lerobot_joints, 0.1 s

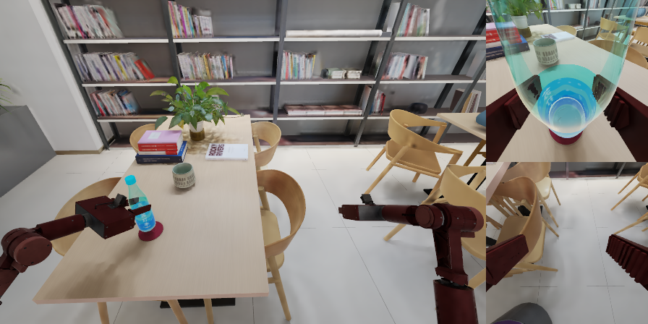R joints 124 -75 -82 -105 17 89 -3, 613 -396 105, 71 1 -71, 0 -100 -1, 92. L joints 66 67 -77 -107 -43 55 12, 608 352 144, 76 -49 -42, -53 -84 1, 57. Base. Camera 96 1 672, 82 0 -57, 0 -100 0
{"right_j1.pos": 123.7, "right_j2.pos": -74.9, "right_j3.pos": -82.0, "right_j4.pos": -104.5, "right_j5.pos": 17.4, "right_j6.pos": 89.2, "right_j7.pos": -3.3, "right_grip.pos": 100, "left_j1.pos": 65.8, "left_j2.pos": 67.2, "left_j3.pos": -77.5, "left_j4.pos": -107.3, "left_j5.pos": -42.9, "left_j6.pos": 54.7, "left_j7.pos": 12.4, "left_grip.pos": 62, "forward.pos": 0.0, "left.pos": 0.0, "turn_left.pos": 0.0}

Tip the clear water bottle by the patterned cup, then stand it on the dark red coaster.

{"right_j1.pos": 123.7, "right_j2.pos": -74.9, "right_j3.pos": -82.0, "right_j4.pos": -104.5, "right_j5.pos": 17.4, "right_j6.pos": 89.2, "right_j7.pos": -3.3, "right_grip.pos": 100, "left_j1.pos": 66.8, "left_j2.pos": 67.5, "left_j3.pos": -77.4, "left_j4.pos": -106.4, "left_j5.pos": -42.6, "left_j6.pos": 53.4, "left_j7.pos": 13.6, "left_grip.pos": 18, "forward.pos": 0.0, "left.pos": 0.0, "turn_left.pos": 0.0}
